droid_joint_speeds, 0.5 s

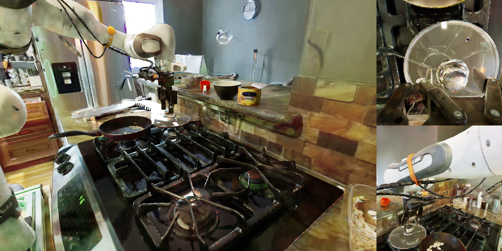R joints -100 -48 107 -100 48 109 -4, 590 241 116, -2 -1 -100, 3 100 -1, 69. Camera 177 -539 384, 52 77 -36, 83 -56 -2

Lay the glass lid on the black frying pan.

[0.01, -0.01, -0.01, 0.00, 0.02, -0.01, -0.01, 0.21]
